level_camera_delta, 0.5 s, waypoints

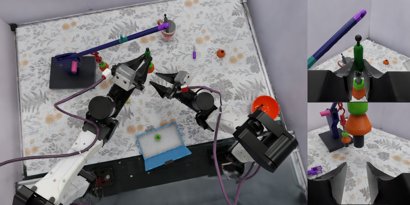R 4 716 224, -82 -13 55, 55 3 83, 36. L -24 558 239, 55 -22 81, 83 0 -56, 14. Camera 883, 0 98 18, 100 0 0

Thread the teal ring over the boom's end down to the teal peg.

R563564481437526456505 L500501501499500500486
